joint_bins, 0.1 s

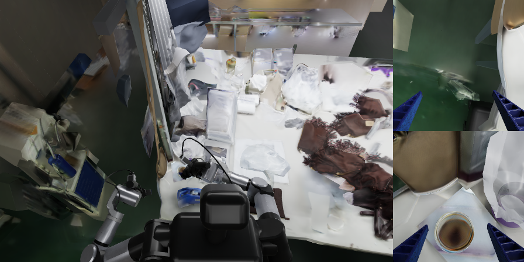R joints -66 -18 61 -73 -49 39 -80, 475 164 85, 40 65 -65, 85 -53 -1, 84. L joints 16 61 18 -129 54 82 56, 291 416 112, 36 7 -93, 21 -98 0, 102. Camera -122 44 1356, 57 2 -82, 0 -100 -3

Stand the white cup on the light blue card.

127 117 125 115 121 133 127 210 128 128 128 128 128 128 128 254
